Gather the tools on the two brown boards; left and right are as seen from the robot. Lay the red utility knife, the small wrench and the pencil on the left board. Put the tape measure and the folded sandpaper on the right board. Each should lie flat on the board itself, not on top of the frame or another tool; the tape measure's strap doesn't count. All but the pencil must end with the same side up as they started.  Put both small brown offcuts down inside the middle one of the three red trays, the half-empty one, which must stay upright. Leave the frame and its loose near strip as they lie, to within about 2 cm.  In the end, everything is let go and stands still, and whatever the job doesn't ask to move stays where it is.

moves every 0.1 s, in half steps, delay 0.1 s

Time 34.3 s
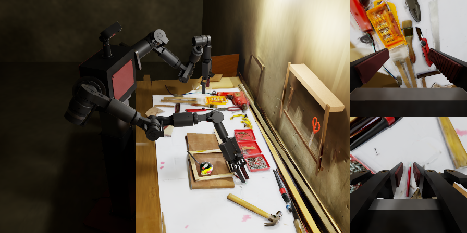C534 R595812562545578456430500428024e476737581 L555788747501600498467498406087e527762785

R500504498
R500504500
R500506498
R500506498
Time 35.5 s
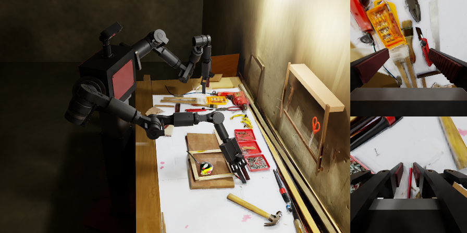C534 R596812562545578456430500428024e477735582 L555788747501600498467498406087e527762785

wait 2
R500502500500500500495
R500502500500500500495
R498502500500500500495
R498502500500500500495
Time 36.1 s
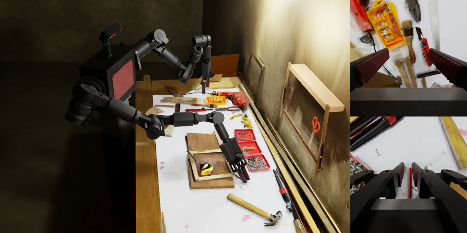C534 R596812562546577456430500428019e477735582 L555788747501600498467498406087e527762785

R498500498500500500495
R500500500500500500495
R500502500500500500495
R500500500500500500495
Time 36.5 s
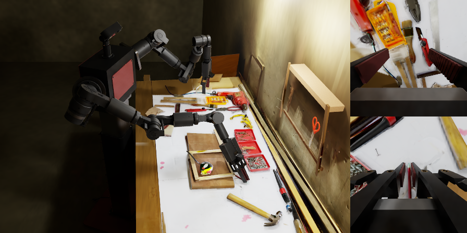C534 R596812562546577456430501428012e477736582 L555788747501600498467498406087e527762785

R498500500500500500495
R498500500500500500495
R500500500500500500495
R500500498500500500495
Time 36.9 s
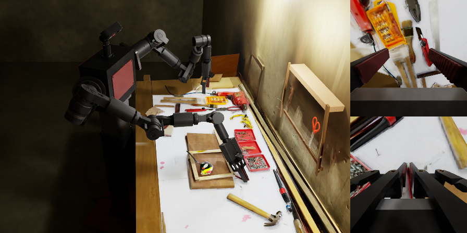C534 R596812562546577456430501428007e476736582 L555788747501600498467498406087e527762785

R500500500500500500509
hold
hold
hold
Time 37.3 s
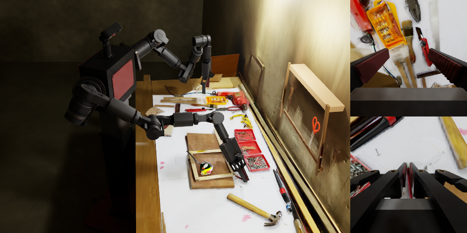C534 R596812562546577456430501428007e477736582 L555788747501600498467498406087e527762785

R504496499
R508492499
R506468501
R504444501
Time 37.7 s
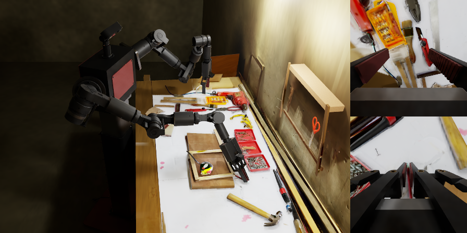C534 R596812562545578456430499428007e477734582 L555788747501600498467498406087e527762785

R504436501
R504434501
R503452508
R504468515
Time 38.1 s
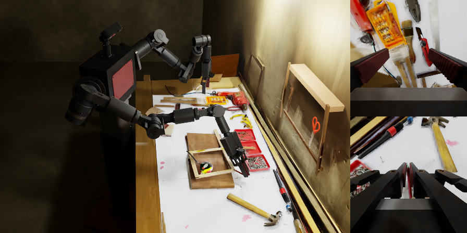C534 R596801561544578455430499429007e478734581 L555788747501600498467498406087e527762785

R503484510
R501494504
hold
hold
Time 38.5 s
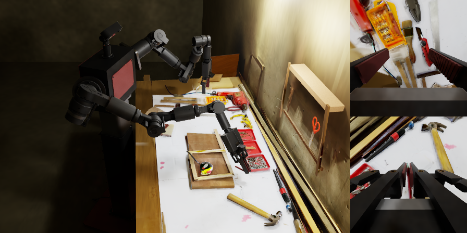C534 R596797562545578455430500429007e478732582 L555788747501600498467498406087e527762785

hold
R499498518e499502504
R491500563504498499500e495500518
R478500622508498497500e491500531
R463498669509498495500e489494547
R443494698508496497500e485490559
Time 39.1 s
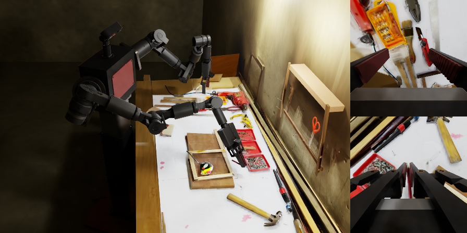C534 R592798579545579458429504430007e477732586 L555788747501600498467498406087e527762785

R424496705508496497500e483488564
R411494697507496495500e479488564
R402494676503496494500e477486559
R402494647499498496500e478482557
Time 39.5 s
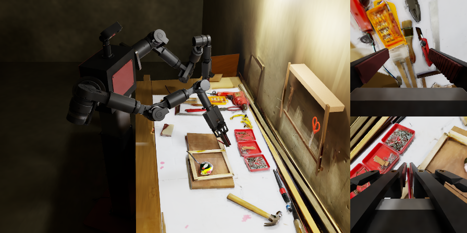C534 R576797620548580464429511430007e473730598 L555788747501600498467498406087e527762785

R413494615497498495500e478484551
R429494583499498496500e483490534
R457498546e491496517
R485498518e497498508
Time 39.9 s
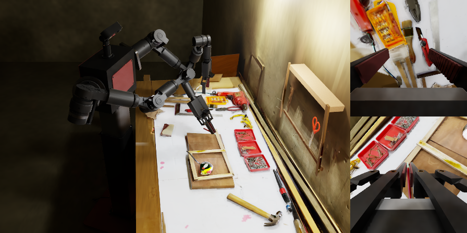C534 R559796643551578465430514430007e470727608 L555788747501600498467498406087e527762785

R497498504
hold
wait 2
R505518497500496498500e499516490
R511554494500488498500e500540470
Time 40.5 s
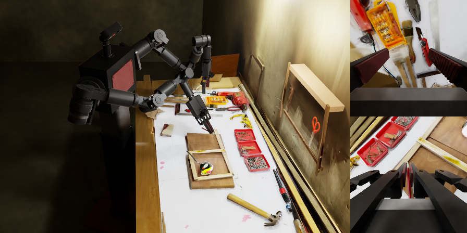C534 R558797644551578465431513429007e469728608 L555788747501600498467498406087e527762785

R509564493498486500500e499542465
R501536494500492500500e498522484
R498508498
hold
